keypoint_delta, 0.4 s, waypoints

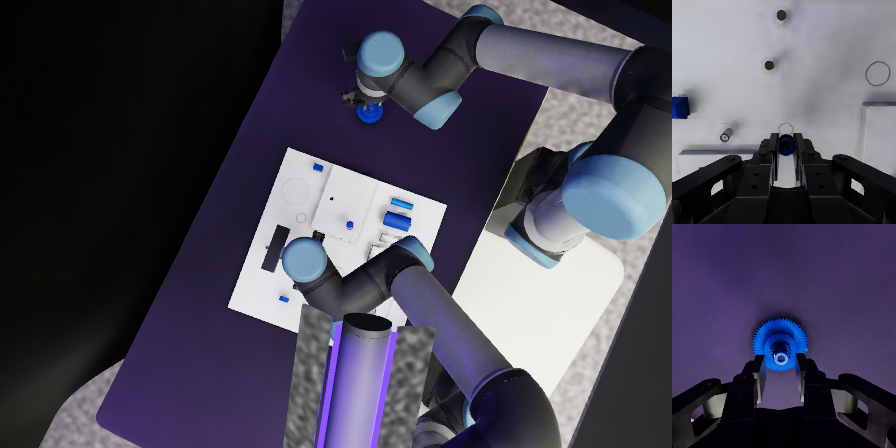R 77 1261 369, 1 100 0, 97 -1 26, 25. L -54 1288 22, 0 100 0, 35 0 94, 12. Camera 1343, 0 100 8, 100 0 0

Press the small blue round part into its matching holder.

R501500500494499499503500500 L486500465495499490503499512
